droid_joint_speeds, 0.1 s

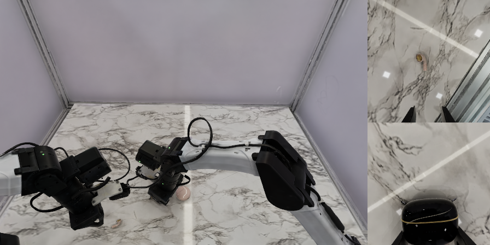R joints 64 135 109 -51 1 3, 232 52 20, 13 19 -97, 87 -50 2, 51. L joints -55 69 46 -57 4 7, 116 215 93, 6 -18 -98, -88 -47 4, 30. Camera -158 -6 673, 75 -1 -66, 0 -100 2

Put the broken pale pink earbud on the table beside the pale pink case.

[0.00, 0.00, 0.00, 0.00, 0.00, 0.00, 0.57, 0.03, 0.02, 0.02, -0.01, 0.01, 0.03, 0.68]
